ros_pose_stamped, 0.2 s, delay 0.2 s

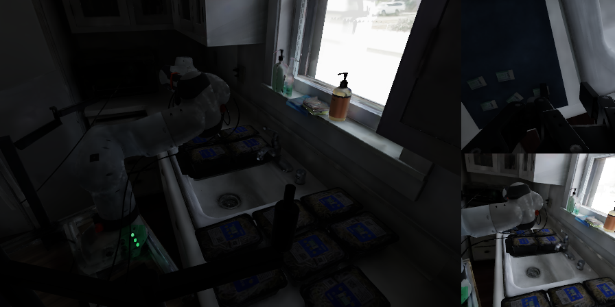R 468 434 95, -15 4 -99, -58 -81 5, 40. Camera -92 -675 673, 54 66 -53, 78 -63 0
pose: {position: {x: 0.4679, y: 0.4339, z: 0.0949}, orientation: {x: 0.948, y: -0.308, z: -0.078, w: 0.002}}
gripper: {position: 0.0396}

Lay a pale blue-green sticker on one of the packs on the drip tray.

pose: {position: {x: 0.4693, y: 0.5100, z: 0.0632}, orientation: {x: 0.964, y: -0.255, z: -0.073, w: -0.011}}
gripper: {position: 0.0399}
